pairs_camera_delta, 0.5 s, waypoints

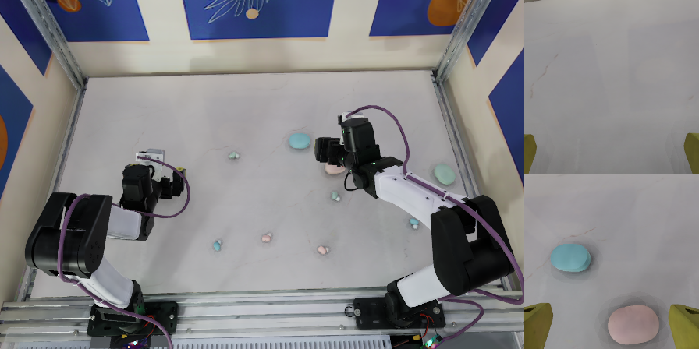R 194 -76 1014, -13 -33 94, 99 1 14, 75. L -278 -15 1064, 1 -53 85, 100 9 4, 93. Camera 959, -2 -51 -86

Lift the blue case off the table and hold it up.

R: position x=-76 y=-35 z=+59 rotation rx=-5.8 ry=+9.9 rz=+1.4 grip=-1
